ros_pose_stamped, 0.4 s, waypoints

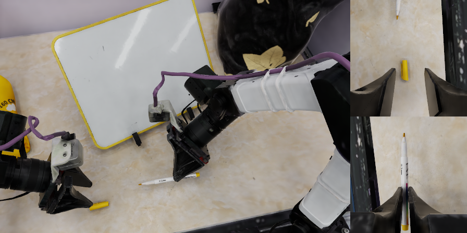R 183 -73 60, -25 77 -58, 85 -11 -51, 9. L 165 114 91, -7 -84 -53, -99 1 12, 40. Camera -113 -7 717, 56 -12 -82, -20 -98 0
right_pose: {position: {x: 0.1831, y: -0.0727, z: 0.0600}, orientation: {x: -0.734, y: -0.503, z: -0.132, w: 0.437}}
right_gripper: {position: 0.0091}
left_pose: {position: {x: 0.1650, y: 0.1137, z: 0.0915}, orientation: {x: 0.636, y: -0.601, z: 0.301, w: 0.379}}
left_gripper: {position: 0.0402}

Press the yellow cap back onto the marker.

right_pose: {position: {x: 0.1786, y: -0.0616, z: 0.0520}, orientation: {x: -0.691, y: -0.533, z: -0.149, w: 0.465}}
right_gripper: {position: 0.0000}
left_pose: {position: {x: 0.1676, y: 0.1056, z: 0.0472}, orientation: {x: 0.634, y: -0.624, z: 0.324, w: 0.323}}
left_gripper: {position: 0.0405}
